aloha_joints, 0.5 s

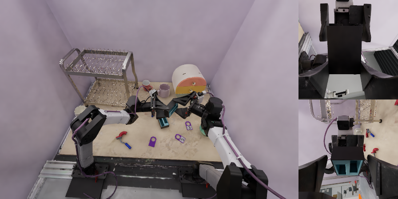R joints -6 65 39 13 -56 75, 306 -172 271, 62 77 -14, -2 -16 -99, 89. L joints -41 113 63 63 48 -102, 267 -126 264, 0 -99 15, 3 15 99, 62. Camera -91 -47 801, 63 4 -78, 4 -100 -1
[-0.713, 1.969, 1.106, 1.098, 0.846, -1.773, 0.69, -0.101, 1.134, 0.688, 0.225, -0.981, 1.314, 1.00]

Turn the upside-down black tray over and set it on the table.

[-0.712, 1.969, 1.106, 1.097, 0.846, -1.773, 0.56, -0.104, 1.140, 0.690, 0.226, -0.990, 1.313, 0.58]
